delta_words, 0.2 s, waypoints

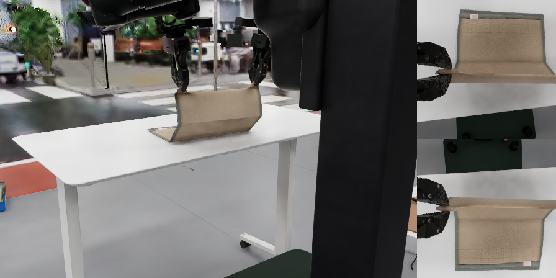R 164 187 1507, -20 98 -1, -52 -10 85, 9. L -86 187 1359, 9 98 18, 52 11 -85, 9. Camera 378, 0 25 97, 100 0 0

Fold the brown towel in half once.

R away 2 tipaway 0 close 9 L right 0 tipaway 0 close 9
